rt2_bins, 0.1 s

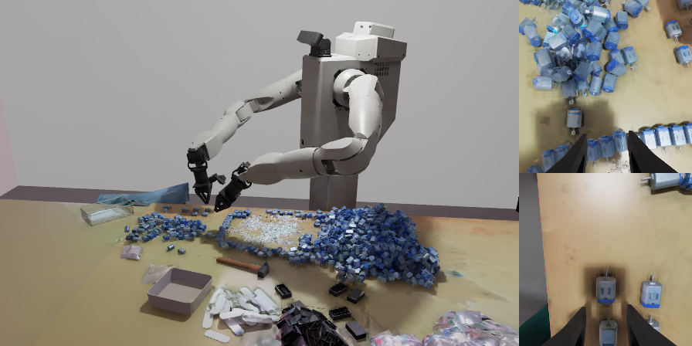R 586 -84 55, -17 8 -98, 44 90 0, 32. L 589 126 109, 48 -37 -80, -62 -78 -1, 32. Camera 1007 1761 871, -32 -88 -34, -94 34 0

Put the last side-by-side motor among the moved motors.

0 139 122 138 128 128 128 161 128 128 128 128 128 128 160
